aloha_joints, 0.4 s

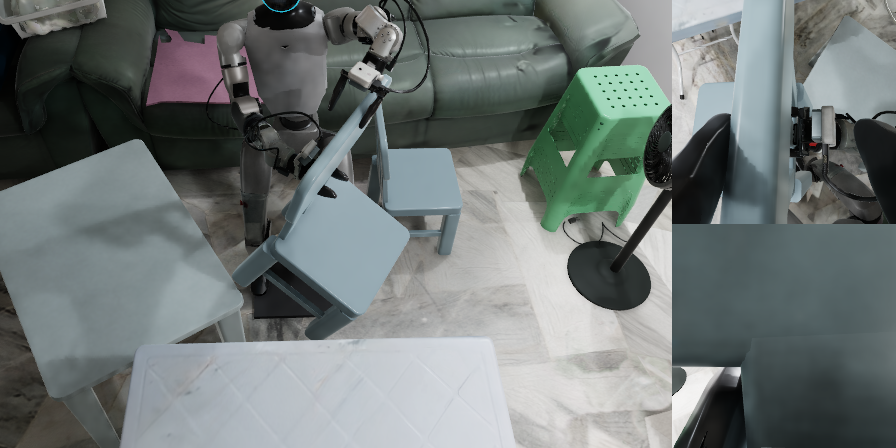R joints -41 2 18 26 10 16 29, 388 118 912, 54 84 -4, 84 -54 -5, 46. L joints -118 49 -66 57 -39 85 -74, 372 130 1119, 49 -46 -74, -49 -85 21, 66. Camera 1338 34 2011, -61 5 -79, 4 100 3
[-2.059, 0.847, -1.147, 0.987, -0.676, 1.486, -1.285, 0.85, -0.724, 0.032, 0.321, 0.456, 0.167, 0.285, 0.509, 0.60]

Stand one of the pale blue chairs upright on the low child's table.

[-2.060, 0.847, -1.149, 0.987, -0.676, 1.484, -1.281, 0.88, -0.737, 0.041, 0.321, 0.436, 0.171, 0.226, 0.549, 0.01]
